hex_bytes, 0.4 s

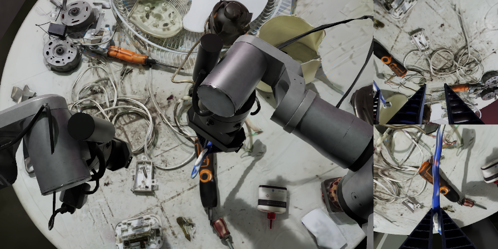R 47 825 209, -7 99 -9, 81 0 -59, 14. L -149 773 197, 7 98 18, -92 -1 40, 34. Camera 979, 0 95 30, 100 0 0

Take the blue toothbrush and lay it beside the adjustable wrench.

82875F7F18197ED8B9FFF78E5C180884382E950ACD
